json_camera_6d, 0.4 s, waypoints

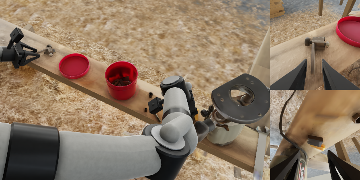R 176 70 1007, 34 51 79, -12 -81 57, 53. L -397 -145 1202, 76 -9 65, 51 71 -49, 29. Camera 921, 0 -58 -82
{"right": {"position": [0.176, 0.070, 1.007], "rotation": [-0.932, 0.291, 0.217, -0.119, -0.811, 0.573], "gripper": 0.053}, "left": {"position": [-0.397, -0.145, 1.202], "rotation": [0.411, -0.703, -0.581, 0.510, 0.705, -0.492], "gripper": 0.029}}

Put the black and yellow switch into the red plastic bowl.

{"right": {"position": [0.176, 0.073, 1.010], "rotation": [-0.931, 0.298, 0.211, -0.128, -0.808, 0.576], "gripper": 0.054}, "left": {"position": [-0.396, -0.146, 1.200], "rotation": [0.410, -0.699, -0.586, 0.506, 0.709, -0.491], "gripper": 0.030}}
